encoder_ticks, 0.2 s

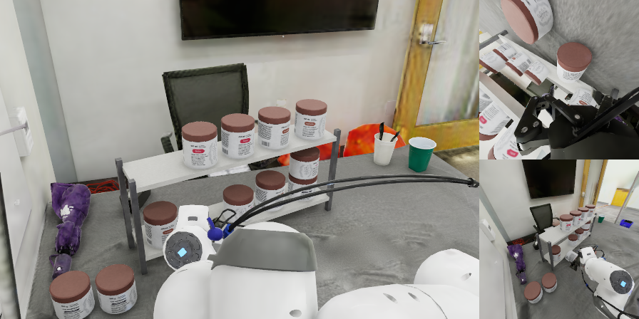R joints 97 68 -57 -124 45 183 -3, 604 274 128, 77 -24 -59, -17 82 -55, 88. Camera -259 433 843, 84 -26 -48, -29 -96 0
3153,2825,1396,639,2559,4132,2012,88

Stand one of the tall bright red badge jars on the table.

3152,2862,1390,666,2565,4134,2031,88
